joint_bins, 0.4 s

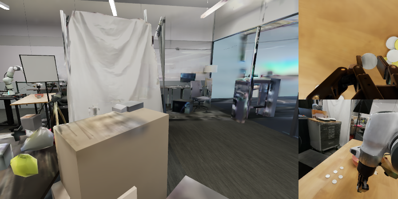R joints 14 24 3 -130 -5 155 -17, 512 170 67, 1 0 -100, -62 78 -1, 27. Camera 2899 -3476 615, 7 98 -20, 100 -7 0

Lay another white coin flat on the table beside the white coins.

131 128 124 131 128 126 143 0
